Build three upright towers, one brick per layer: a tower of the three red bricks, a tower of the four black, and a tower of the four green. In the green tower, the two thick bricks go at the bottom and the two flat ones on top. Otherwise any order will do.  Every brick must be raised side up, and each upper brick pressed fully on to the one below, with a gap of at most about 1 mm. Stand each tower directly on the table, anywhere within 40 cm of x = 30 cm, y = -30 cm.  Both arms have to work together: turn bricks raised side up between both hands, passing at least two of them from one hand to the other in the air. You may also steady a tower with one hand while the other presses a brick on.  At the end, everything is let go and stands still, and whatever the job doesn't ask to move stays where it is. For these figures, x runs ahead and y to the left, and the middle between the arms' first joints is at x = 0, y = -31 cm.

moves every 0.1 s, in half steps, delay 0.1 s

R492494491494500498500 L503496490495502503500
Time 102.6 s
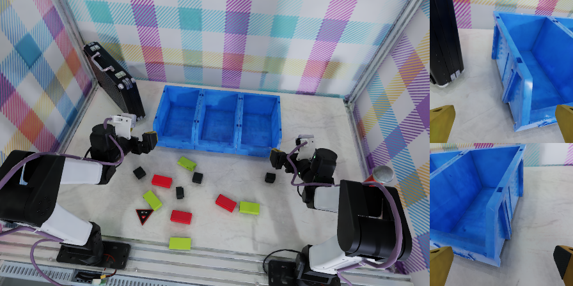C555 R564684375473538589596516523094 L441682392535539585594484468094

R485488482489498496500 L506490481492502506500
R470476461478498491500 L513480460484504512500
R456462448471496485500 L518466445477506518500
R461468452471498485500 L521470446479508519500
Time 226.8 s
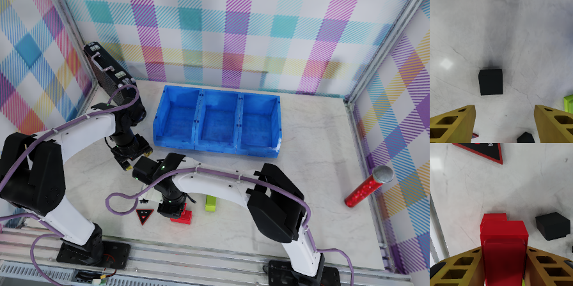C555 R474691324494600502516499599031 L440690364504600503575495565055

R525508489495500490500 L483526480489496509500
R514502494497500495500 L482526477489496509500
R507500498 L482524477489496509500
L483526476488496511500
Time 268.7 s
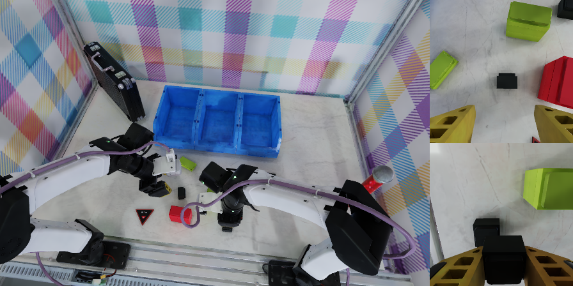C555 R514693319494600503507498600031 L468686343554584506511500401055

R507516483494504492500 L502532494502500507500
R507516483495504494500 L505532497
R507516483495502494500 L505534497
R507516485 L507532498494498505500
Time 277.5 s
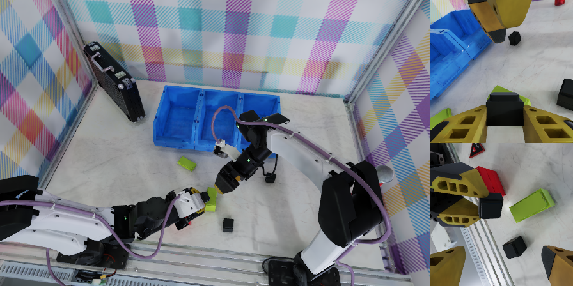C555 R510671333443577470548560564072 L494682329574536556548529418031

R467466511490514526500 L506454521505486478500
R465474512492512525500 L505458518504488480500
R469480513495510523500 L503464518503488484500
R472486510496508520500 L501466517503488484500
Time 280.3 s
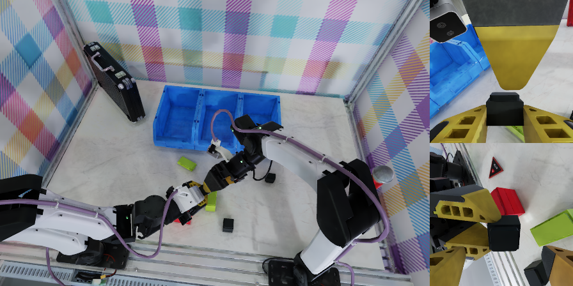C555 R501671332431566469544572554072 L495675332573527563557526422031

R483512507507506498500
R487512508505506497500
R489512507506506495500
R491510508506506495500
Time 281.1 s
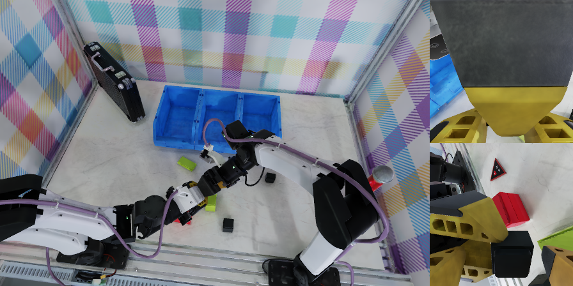C555 R495675330430565470543571556072 L495676332573527563557526422031

R501508511504504495500
R503508511504504495500
R503508509504504495500
R503508509504504495500
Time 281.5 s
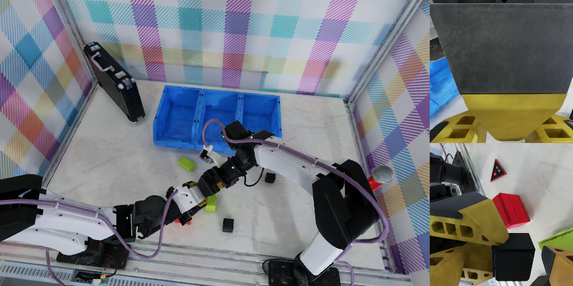C555 R495675330430565470543571556072 L495676332573527563557526422031

R504506508502504494500
R503504505
R501502503
hold
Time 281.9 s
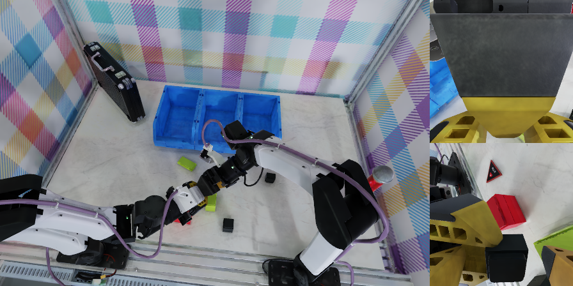C555 R495676331431567472545570556072 L495676332573527563557526422031

hold
hold
hold
R498500499499500502467
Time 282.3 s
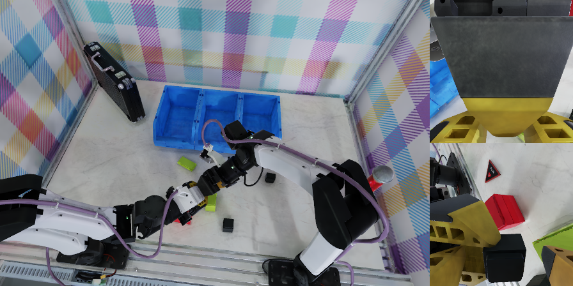C555 R495676331432567472546569556072 L495676332573527563557526422031

R498500499499500502467
R498500499499500502467
R498500499500500500484
R498500499500500500491
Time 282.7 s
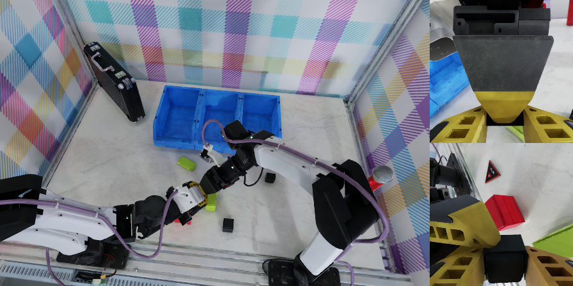C555 R495676332431567473546569556032 L495676332573527563557526422031

R498500499500500500494
R498500499500500500494
R498500499500500500494
R498500499500500500504 L498500499500500500526
L496500499500500500526
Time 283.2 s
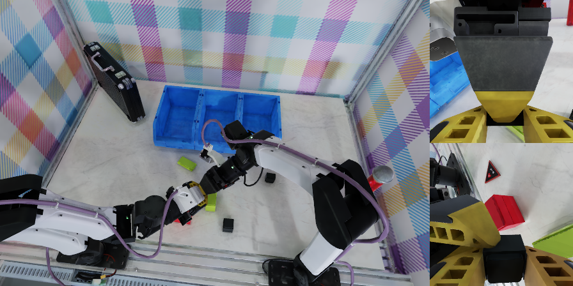C555 R495676332431567473546569556031 L495676332573527563557526422035

R506496502 L490498493500500500516
R513492504 L483496488
R526486504506494495500 L467494485497498501500
R539482502510488488500 L449494488493492502500
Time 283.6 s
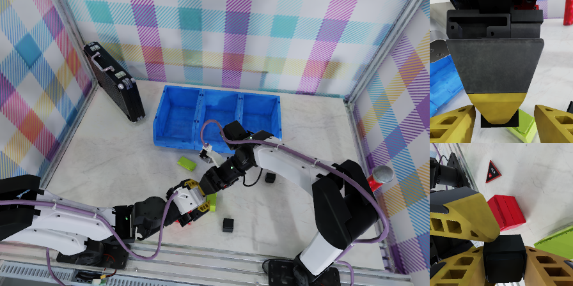C555 R495676331432567472545569556031 L495675331574527561556526421055

R547486496519478481500 L437514513482484511500
R552490494527472475500 L431540539471476520500
R555500486532466470500 L434564563461470530531
R557504480534464467500 L443564574455468530531
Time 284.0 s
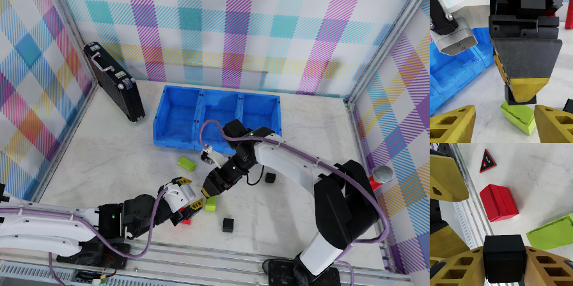C555 R499676330439574472545561565031 L489673332571532563560521423063

R553504477536462465500 L452554571452472525517
R550506476536460465500 L458556566450474524500
R552510477534460465500 L459562563448476525500
R556516476533462462500 L460562559448476523500
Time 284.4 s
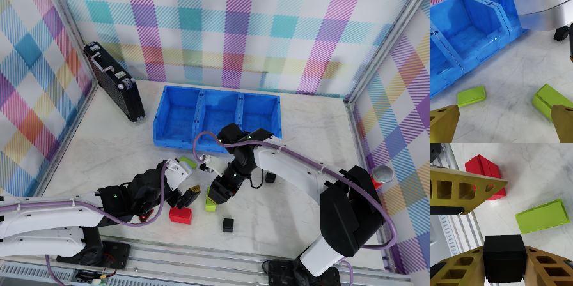C555 R504678327455586476540543581031 L482678346554552566571514431087

R558522475531464462500 L461558557447476521500
R562526471530464459500 L461558557449474522500
R561526473530464459500 L463558556449474522500
R558524475530464459500 L465560550452476520500
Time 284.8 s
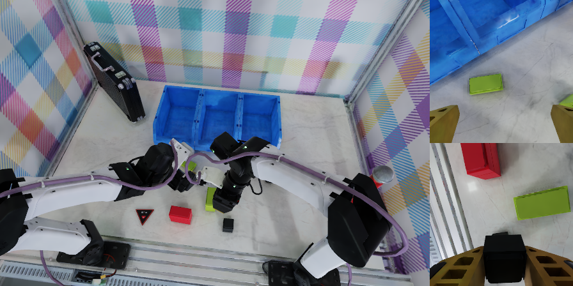C555 R508681323472595484529524593031 L478684358539571558579507439087

R549516484523474467500 L471548526462482513500
R544518487522476469500 L476550515471486512500
R541518490522480471500 L482548509476490509500
R537518489521480473500 L487546515481490507500
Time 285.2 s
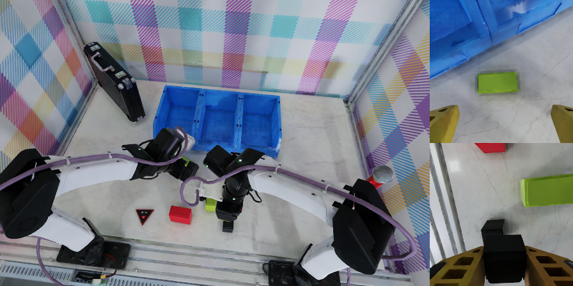C555 R511684320484598491519512597031 L477689364530581550583503445087

R525518493517484480500 L486536512486490504500
R516516501514490488500 L485524508491492503500
R512516502511494491500 L489516507496494501500
R510514501511494493500 L491514508496494501500
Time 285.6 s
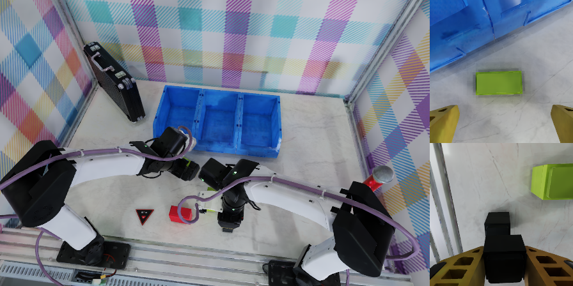C555 R514688316494600497511504599031 L477694366526585545585503447087

R510512501509496492500 L489514507496494501500
R508512501508498494500 L489512507496494501500
R508512501506500494500 L491508510
R508512502506502494500 L491506510
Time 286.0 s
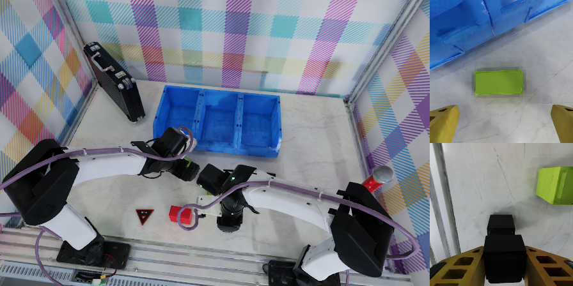C555 R513690315495600499508502600031 L477696366525586545585503447087

R509508505504502493500 L489506507
R511506506504502493500 L489508507
R515504507504502493500 L490506505
R515504505502502492500 L495506503
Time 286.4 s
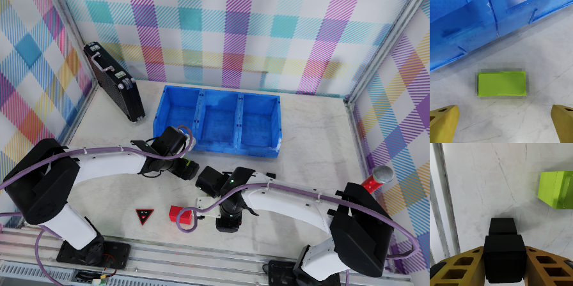C555 R513691314495600499508501600031 L476696367525586544585502448087

R515504505502502492500
R515504505502502492500
R515504505502500492500
R514504502502500494500
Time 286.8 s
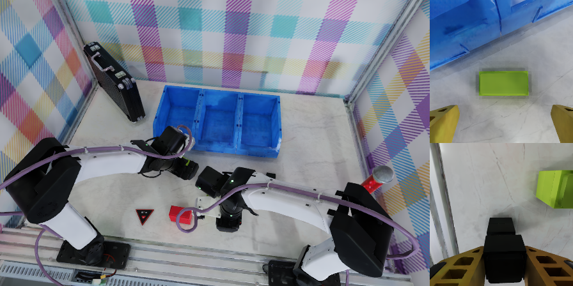C555 R513691315495600501508500600031 L475696367524586544586502449087

R511504499
R509502499
R504500499
hold
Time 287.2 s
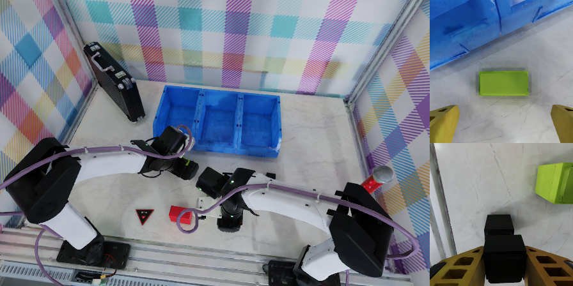C555 R514692315497600502508499600031 L475696367524586544586502449087

hold
R504504495497502497500 L501506503
R503508490495504494500 L504512508
R503508490495504494500 L507524517
R502508492495504494500 L512528523
R502506494 L515526526
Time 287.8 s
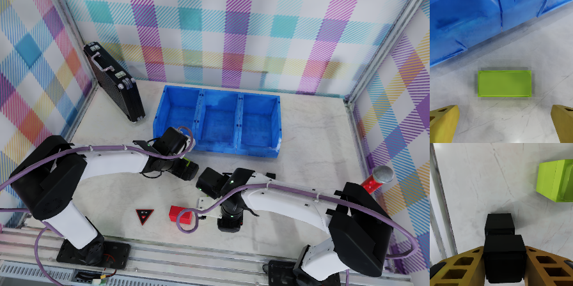C555 R514692315498600501510499600031 L475700368523588543586502449087

R500506494 L516510522506502495500
R499504496 L517504520508502494500
R499504496 L517500520508502494500
R499502496 L515506519506502495500
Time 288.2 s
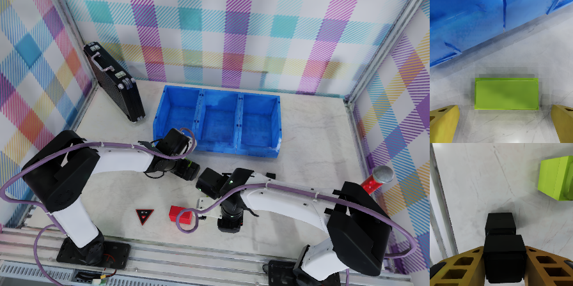C555 R515693314499600500510500599031 L476704370523587543587502450087

L512510516
R496498499 L512508516
R496498501 L512506514
R496498501 L512504514
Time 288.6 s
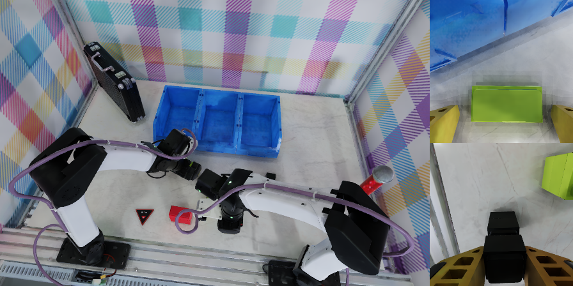C555 R515693314500600499511501599031 L477706371523587543587501450087

R496498501 L509502511
R495496503 L508500509
R497496503 L505500506
R497496503 L503500503
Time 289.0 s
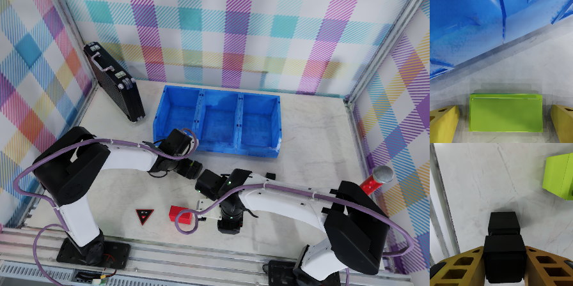C555 R515693314501600499510501599031 L478707372524586544587501450087

R497498503
R497498503
hold
hold
hold
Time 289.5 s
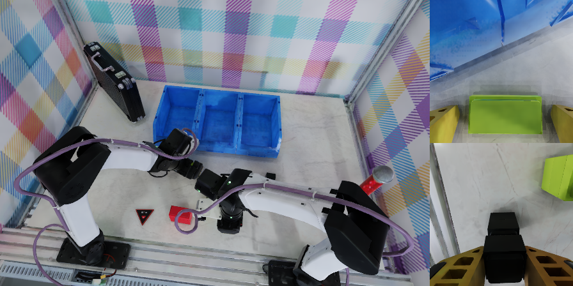C555 R515693314500600500510500599031 L479707373525586544586501450087

hold
hold
hold
hold
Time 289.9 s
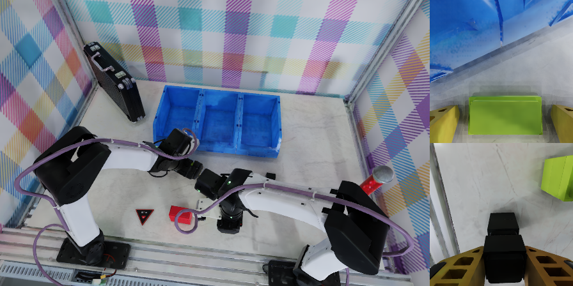C555 R515693314500600500510500599031 L479707373525586544586501449087

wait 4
R500508500498502499500
R501512498497502497500
R501516496495500494500
R501518496495500494500
R503516499495500494500
R505520497495502494500
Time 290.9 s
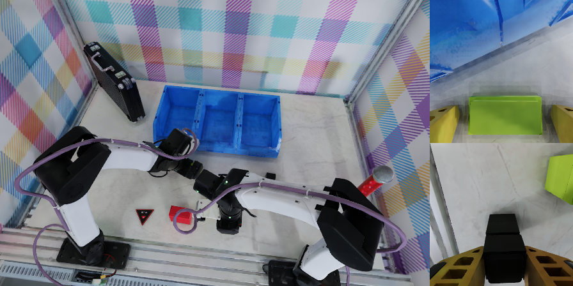C555 R515695314503600498511502599031 L479707373525586544586501449087

R506518495495500494500
R504514495
R506514495
R506514494
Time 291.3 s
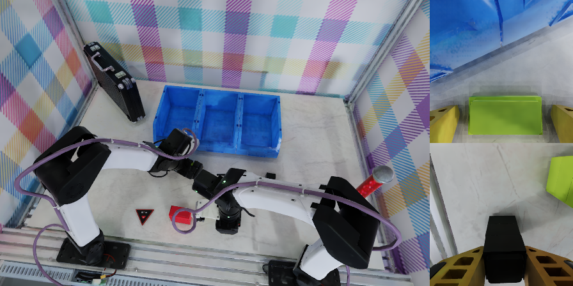C555 R515695314504600497511502599031 L479707373525586544586501449087

R508512494
R506512494
R506512494
R506512494
R506512494
R508512494
R506512494
R508512494
R506512494
R506508495498500499514 L500500500500500500480
R504504495500500500506 L500500500500500500480
R503496497501500503519 L500500500500500500478
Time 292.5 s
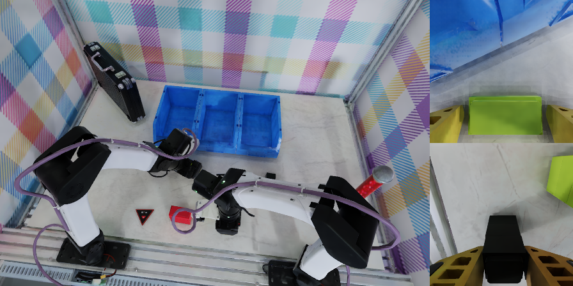C555 R515696314504600497511503599037 L479707373525586544586501449073

R501486498504500508514 L500500500500500500489
R497476501504502508510 L500500500500500500493
R494466505505502510500 L500500500500500500494
R492442504505500510500 L503488503500500500494
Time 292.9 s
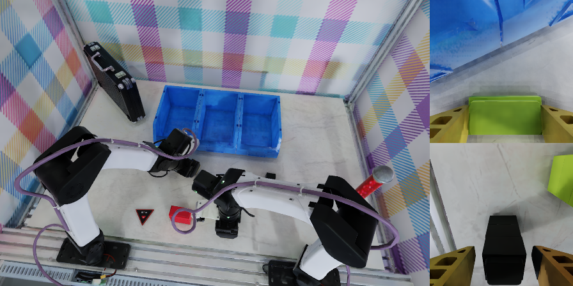C555 R515696314505600497511503599053 L479707373525586544586501449063

R490422505507500511500 L505476506503500499504
R501410515505500510500 L507452504503502499500
R521412521505502506500 L503436497502506501500
R550434535 L503432484500514500500
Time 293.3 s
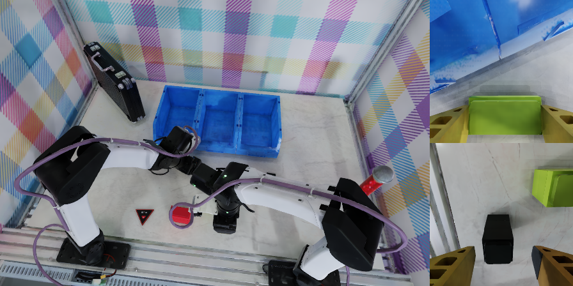C555 R512688316501600499511501599053 L480704375526585545586501449063

R567452547 L504432474502522501500
R573464553498500499500 L507440466502528501500
R570468556499496502494 L509454459499532502500
R563470558501494503494 L512460456499536502500
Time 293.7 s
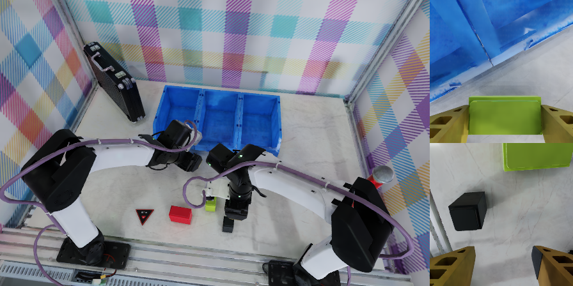C555 R522683325502600498516502599053 L481697373530585544582501442063

R561476559503492503500 L515460452499538502500
R545480542503492503500 L515464461502532501500
R545486542501492503500 L515462459502532501500
R548492547500492500500 L518462455503534499500
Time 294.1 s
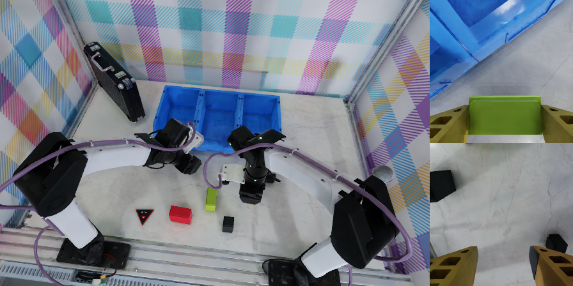C555 R531681334501600499517501598048 L482694370535585539573501432063

R556494560 L523460448503538499500
R544492546 L521462454503534499500
R544494546500494500500 L522464452503536499500
R547494551502494501500 L520464452501536498500
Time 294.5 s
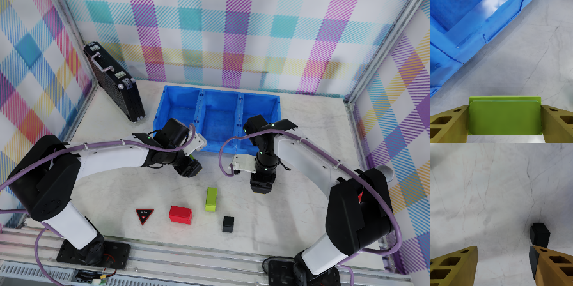C555 R540682343502600498518502598048 L484692366539585534563502423063

R556498562 L523462447501540498500
R546498546 L522462452501534498500
R540510544502494501500 L525460443503540499500
R539520548504494501500 L525458435503548499500
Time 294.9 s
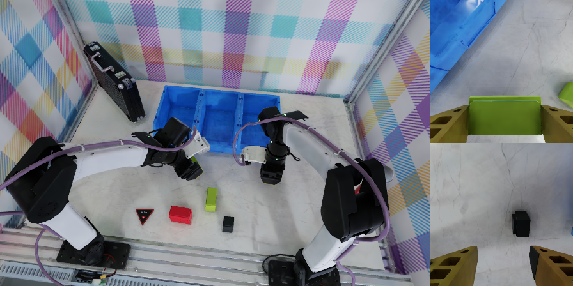C555 R548684350502600496519503598048 L486689362544585528552502414063

R528518545506494502500 L521462440501540498500
R520520536508496502500 L523460436501546498500
R504518527510494503500 L524460430501550498500
R498512518508496502500 L528460419501558498500
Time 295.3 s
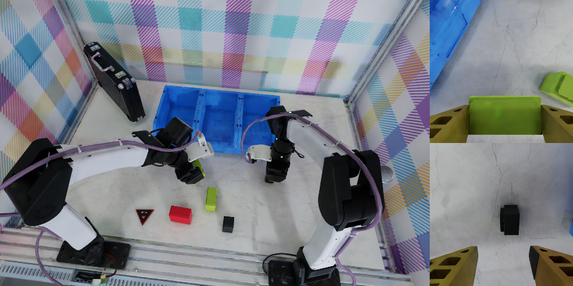C555 R553688355502600495518504598048 L490687356548585520536502407063

R497510510506498502500 L530458413501562498500
R499506504 L525466414501560498500
R500504500 L522474419501554498500
R499504497 L512484430498542499500
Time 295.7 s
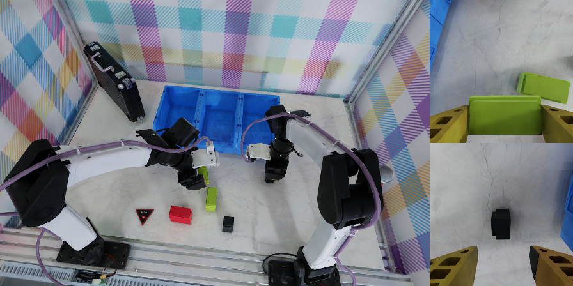C555 R553689357502600498517502599048 L495683348552585509511503401063

R499504496 L509494440498530499500
R499504496 L506498449496522499500
L506504454496516499500
L504508455496514501500
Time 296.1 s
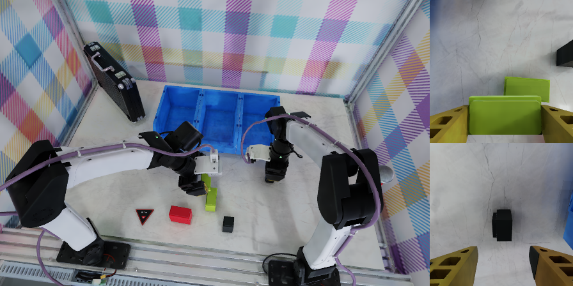C555 R553690356502600497517502599048 L497683343553585503498504400063

R499494502 L503512457496512501500
R500494500 L501516458496512501500
R500494500 L499522462496510501500
R500494500 L498520466496508501500
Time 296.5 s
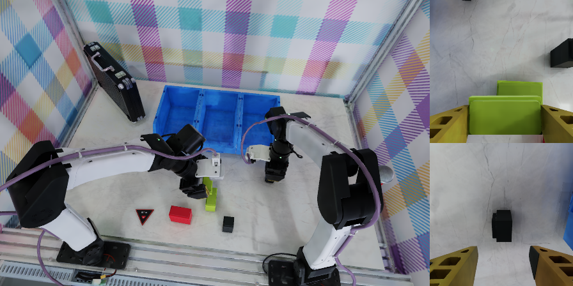C555 R553690357502600498517502599048 L498684341553585501496504400063

R500494500 L500516468496508499500
R500494500 L498512472496506499500
R498496499 L498510472496506501500
R498496499 L498508472496506501500
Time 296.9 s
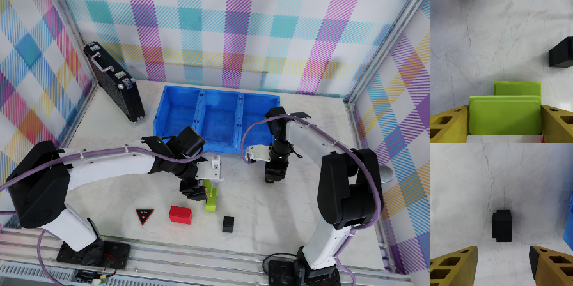C555 R553690357502600498517502599048 L498685340553585501495504400063

L498508472496506501500
L497508476496504501500
L496502486
L500496494
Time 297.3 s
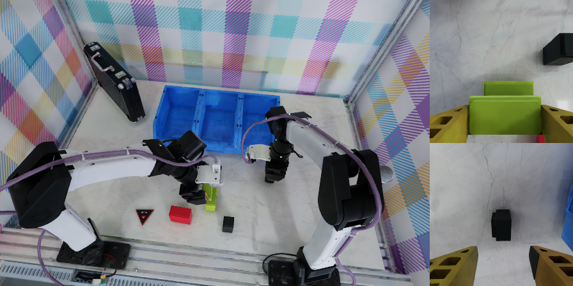C555 R553690357501600499517501599048 L498687337552585498493503400063

L501492498
L501492498
L500492500
L500494500
L500494500
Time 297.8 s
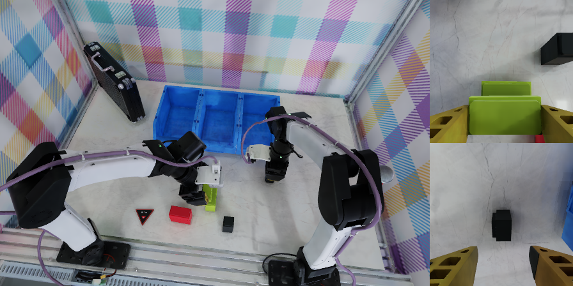C555 R553690357501600498517501599048 L498687337552585498492502400063

hold
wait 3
R500510500 L504508499
R501520498 L509514499499502502500
R500532500 L511520497
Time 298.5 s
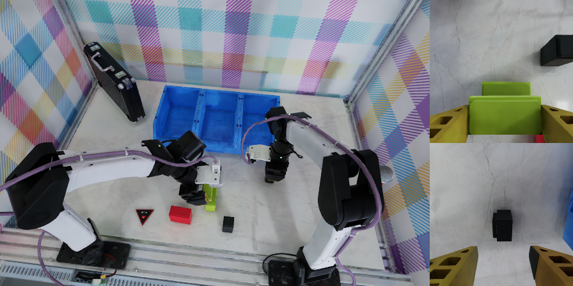C555 R553690356501600498517502599048 L498686337553585498492502400063

R501538504 L513524500499502504500
R499538508 L512528502
R499536510 L510532503498500508500
R499530510 L507530504498500506500
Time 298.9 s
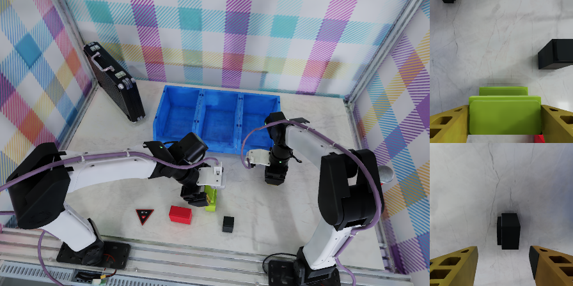C555 R553694355501600498517502599048 L499686336553585497491503400063

R499528510 L507528504498500506500
R499530508 L508526507
R498534506 L509528505498500506500
R499538504 L509530505498500508500
